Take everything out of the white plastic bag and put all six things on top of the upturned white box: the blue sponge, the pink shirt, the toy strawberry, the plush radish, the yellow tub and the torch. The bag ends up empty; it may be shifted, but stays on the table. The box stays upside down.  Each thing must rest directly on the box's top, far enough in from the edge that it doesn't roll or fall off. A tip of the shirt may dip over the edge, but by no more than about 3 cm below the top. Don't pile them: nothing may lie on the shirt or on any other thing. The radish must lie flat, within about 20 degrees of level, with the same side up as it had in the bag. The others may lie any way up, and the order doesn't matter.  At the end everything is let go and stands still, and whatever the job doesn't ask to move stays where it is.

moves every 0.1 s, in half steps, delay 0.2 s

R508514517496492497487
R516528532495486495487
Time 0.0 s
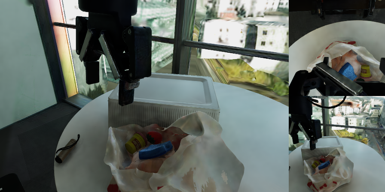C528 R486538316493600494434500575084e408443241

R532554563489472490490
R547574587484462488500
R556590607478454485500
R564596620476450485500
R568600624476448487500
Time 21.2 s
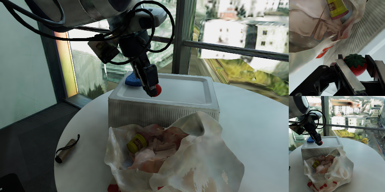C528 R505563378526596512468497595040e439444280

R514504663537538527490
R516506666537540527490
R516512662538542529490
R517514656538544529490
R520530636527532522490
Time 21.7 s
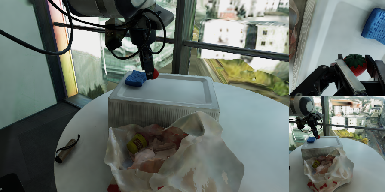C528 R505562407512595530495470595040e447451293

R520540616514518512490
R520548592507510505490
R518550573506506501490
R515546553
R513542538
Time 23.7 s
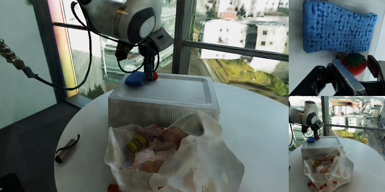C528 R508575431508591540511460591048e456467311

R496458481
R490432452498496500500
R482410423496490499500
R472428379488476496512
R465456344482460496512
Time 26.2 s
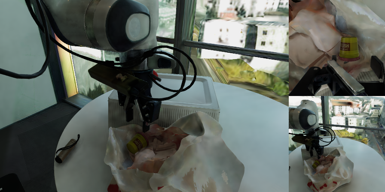C528 R496585360500600499430500571060e446446283

R497498495
R496496497
R496494499
R496494499
R498494500
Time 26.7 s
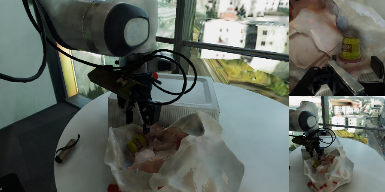C528 R496586359500600500428500570060e445446283

R498496500
hold
hold
hold
hold
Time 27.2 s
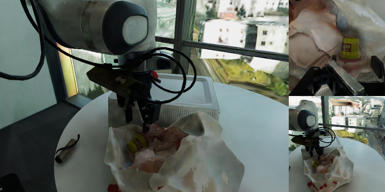C528 R496585359500600500428500570060e445446282

R498520502
R498540500
R498566502
R499586504
R501586504
R505578507
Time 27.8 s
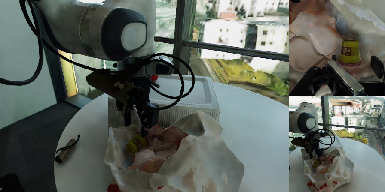C528 R495590358500600501429499570060e447447284

R509564505
R513554506
R515540506
R515528508
R515520508499500496466
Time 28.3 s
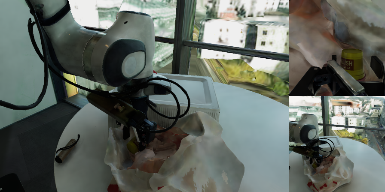C528 R493601358498600501428498570060e452451289

R515514510499500496466
R515514508499502496469
R515514508499502496479
R515516508497502495484
R515516508497502495484
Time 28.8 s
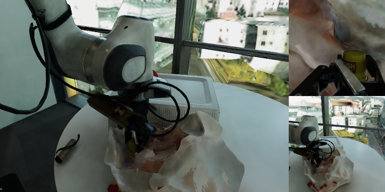C528 R494601358498600501428498569042e453451290

R513498508499502496484
R513480508
R513446508
R513412508
R509380505
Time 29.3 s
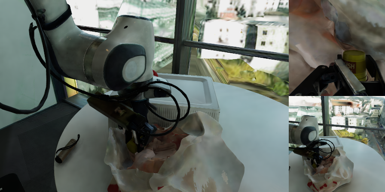C528 R494600358499600502428498569042e451450288

R504362503
R500360502
R498366500
R498392498
R500414500
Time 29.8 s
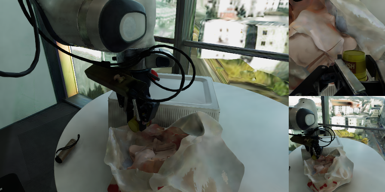C528 R495578359501600502429499570042e442444279

R500448500
R502474502
R501490504
R501496506
R501498506
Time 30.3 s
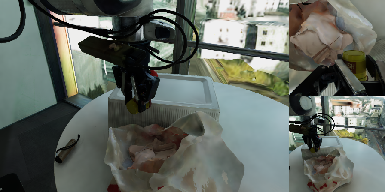C528 R495568358502600502429500570042e436442273

R503498506
R503498508
R505498509
R503500506
R501504504
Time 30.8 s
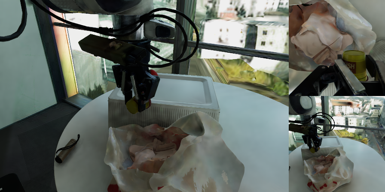C528 R495567358501600501429500570042e436442273

R502504502
hold
hold
hold
hold
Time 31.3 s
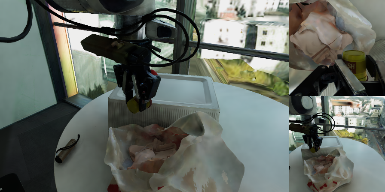C528 R495568359500600501429500570042e437442274

hold
R503494521504512503490
R508488544508526503490
R515482581516550504490
R522480608521568507490
R526484633525578507490
R531490644527582508490
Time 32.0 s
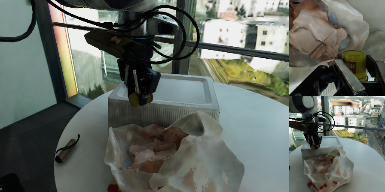C528 R497564367498600507443493582042e439443277

R534498652529586508490
R535504656529588508490
R536512652531588508490
R534518648531588510490
R531534629523564507490
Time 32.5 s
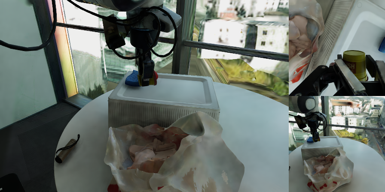C528 R502562393502597525492475596042e445447286

R531546613514542504490
R528554589508522501490
R529558571504514499490
R525556550503508496490
R521550535503506496490
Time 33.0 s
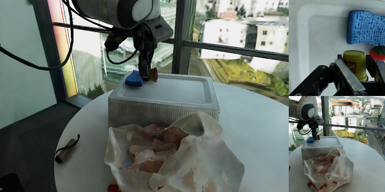C528 R504569411505594533518467593042e451455297

R517534525503506496514
R514518516503506494514
R513506512503504494514
R509500509501504494507
R507500507501504496500
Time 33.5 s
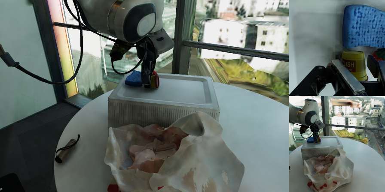C528 R506575415505594533519467592056e454460303

R507502505501504496500
R506504503
R506506503
R504504503
R502504502
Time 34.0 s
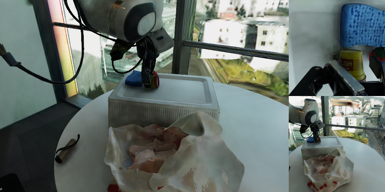C528 R507575416506594533520466592056e454460303

hold
hold
hold
hold
R499476492
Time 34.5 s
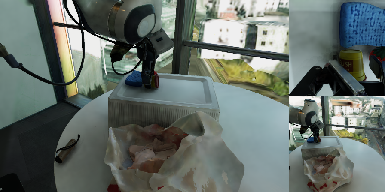C528 R507576416507594533520466592056e454460303

R496456483
R495428451496500499500
R489408418490498501500
R483428371480496501529
R478456334471494502529
R477484313467492502526
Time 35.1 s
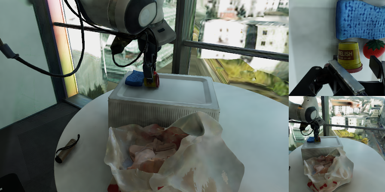C528 R509565409508595530519469593063e451455297

R476502305467492502517
R476510307467490502508
R476512307467488504500
R473510311465488503500
R475510313465488503500
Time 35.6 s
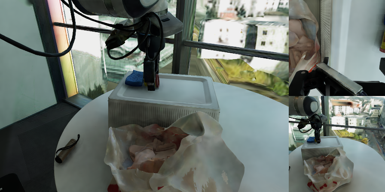C528 R509566382508599513517486597085e445447286

R475512315466488501500
R475516317467488502500
R477530331467488504500
R476544347467488504500
R479554386473490504500
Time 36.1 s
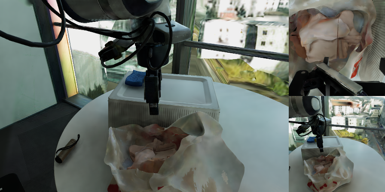C528 R509570352509599492513507599085e442444278

R483558417477490505500
R485540447485494504500
R488524468492496503500
R491512481
R492504485
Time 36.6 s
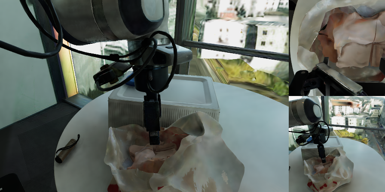C528 R507579339509598480508519598085e442443277

R492502485
R492502485
R492502487
R491500489
R493498495
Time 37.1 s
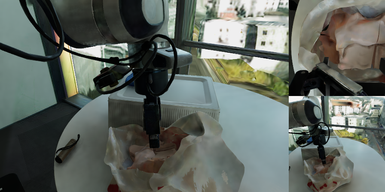C528 R507580338508597479508520598085e442444277

R494496497
R496494499
R498494500
R498496500
hold
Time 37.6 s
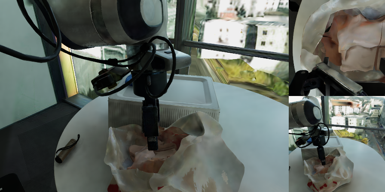C528 R506580337508597479508520598084e442443276

hold
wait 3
R503522496
R505544493
R508572489
R512594487
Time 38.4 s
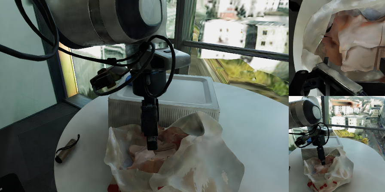C528 R506581336508597479507521598084e443444277

R514594490
R515584494
R514568498
R514558500
R512542502
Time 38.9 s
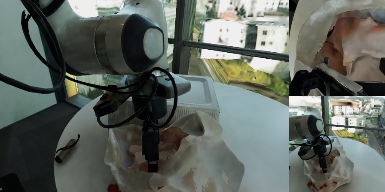C528 R506594333507597479505521598084e448446282

R512528504
R511518506500504498460
R511514506500504498460
R511514506500504498460
R510516501500504498460
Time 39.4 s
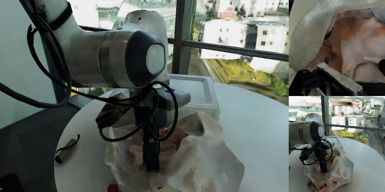C528 R507597333508598480506520598068e450448284

R506518497498504500460
R505520495498504500460
R503522494496502499460
R501524494496502499462
R501524496498502502463
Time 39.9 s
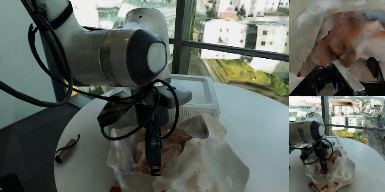C528 R508597334509598480507519598047e450448284

R499524496498502502464
R499524496498502502464
R499524496
R496506499
R493486505
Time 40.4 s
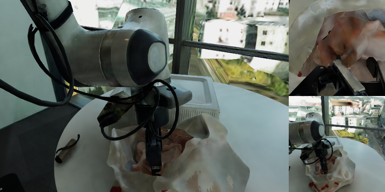C528 R508597334509598480507519598046e450448283

R486460510
R480436515498502502466
R470418526497502504470
R461404535497502504478
R500500500500500500481
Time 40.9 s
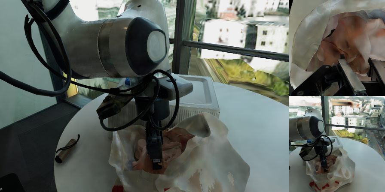C528 R507589335510597479508520598029e447446281

R500500500500500500481
R501516490500502502481
R500510498
R499502504
R499500506
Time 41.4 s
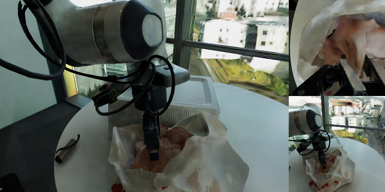C528 R507587335509597478508521597029e445445279

R499500506
R499500506
R499488508
R497476508
R495462509
R492450511
R486438514
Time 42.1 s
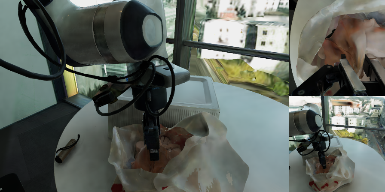C528 R507586336510597480508520598029e444444278

R480428515
R475412521
R472400526
R472388528
R472382528
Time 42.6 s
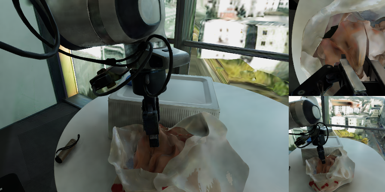C528 R506576339511597480509519598029e440443275

R472370526
R474362527497496504490
R476354525497496504490
R477350523497496506490
R479348519497498506490
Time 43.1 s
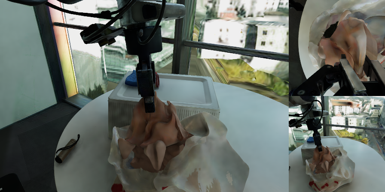C528 R504554344512597480509519598029e433441268

R481350518499498506490
R484372514499498506490
R484396512499496506490
R485436508497496506490
R483464506497496508490
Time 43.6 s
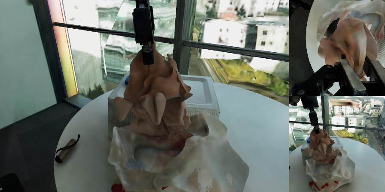C528 R504529347512597480509519598029e429440263

R483482504497498508490
R483490504497498508490
R485490504497498508490
R485490504497498506490
R489490507
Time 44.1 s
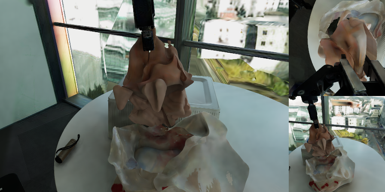C528 R503526347511597479509520598029e428440263

R493494505
R497498504
hold
hold
hold
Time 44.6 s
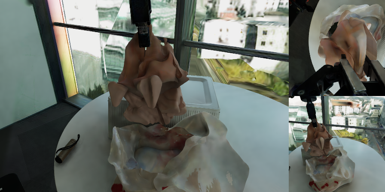C528 R502525348510597479508521598029e429440263

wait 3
R514498516506500501490
R530496532510500501490
R549496555516500502490
R565498571520500503490
R574502579522500501490
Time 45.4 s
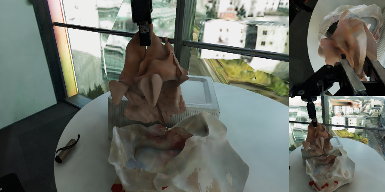C528 R503524351509598482507518598029e430440265

R575504583522500501490
R575504587522500501490
R573504589522500501490
R558502566516500500490
R557504568518500500490
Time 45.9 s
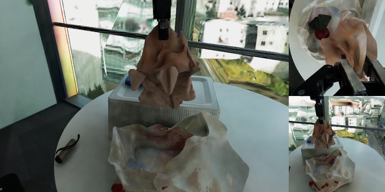C528 R514524364507600494507505600029e437442272

R558502575520500501490
R562502579522502501490
R565504586522502501490
R566508590522502499490
R564508590520500499490
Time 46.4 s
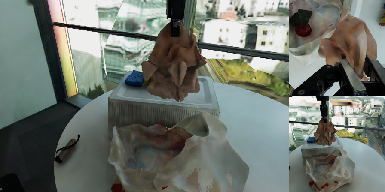C528 R522524377505600505507495600029e444445280

R564508592522500499490
R566508594522500499490
R564506590522502499490
R566506592522502499490
R566506596522502499490
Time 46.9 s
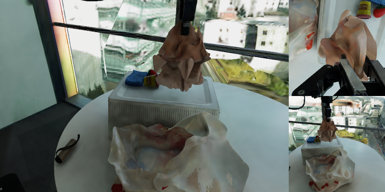C528 R532526393503598518508481598028e452451289

R564506594522502499490
R565522588522500501490
R566536582520500501490
R549552539508500501490
R532562500494500499490
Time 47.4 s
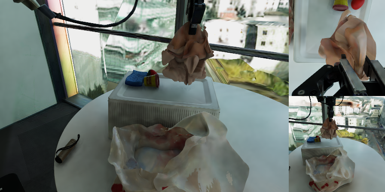C528 R539529406502596528508472596028e459458296

R515568476486498498490
R505572462480498497490
R503574464478498495490
R502572470478498495490
R503552478482500496490
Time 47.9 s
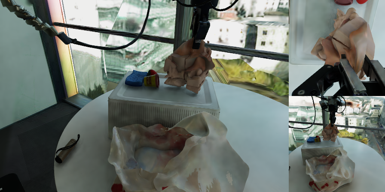C528 R542542405500597522507478597028e463463300

R504548488484502496490
R505550493484502498490
R507554495482504498490
R508552497484504498490
R508548497486504498490
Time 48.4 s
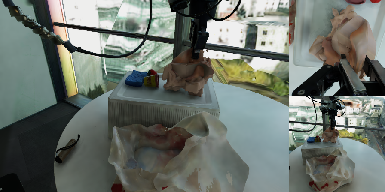C528 R542549404500599516504484599028e464466303

R506544497486504498490
R506544497486504498490
R506546497486504498490
R506550497486506498490
R506552497488506498490
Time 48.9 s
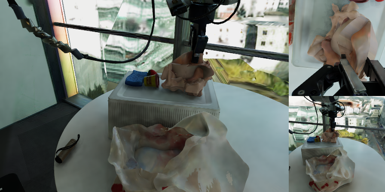C528 R543551405500599512503488599028e466469306

R505550495488506496532
R505550493490504499532
R503548490490504499531
R509534491492504497523
R511514493495504493514
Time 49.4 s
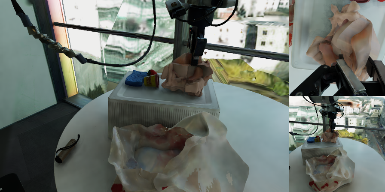C528 R542556406499600509504491600046e466471307

R513502496497504494505
R510498497499504494500
R508498499
R506500501
hold
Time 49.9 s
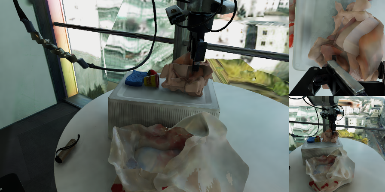C528 R543557405500600507505493600060e467473308

hold
hold
hold
R496502497
R496502497
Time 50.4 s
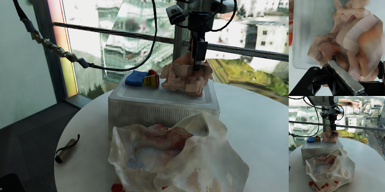C528 R544557405502600507505492600060e466473308

R496504497
R496502497
R496502497
hold
hold
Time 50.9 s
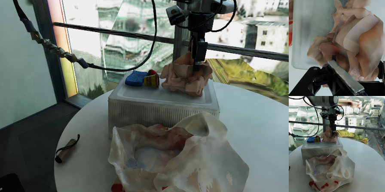C528 R544557405502600507505492600060e466473308

hold
hold
hold
hold
hold
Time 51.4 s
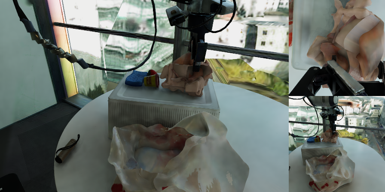C528 R544558405502600507505493600060e466472308

hold
hold
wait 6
R500476500500500500505
R500454498500500500505
R497422494
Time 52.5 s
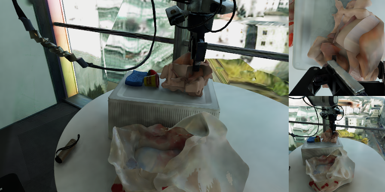C528 R543557405502600508505492600063e466471307

R493398489
R468400469496490501500
R444412454496482501500
R409448431494470501500
R381476409492462501500
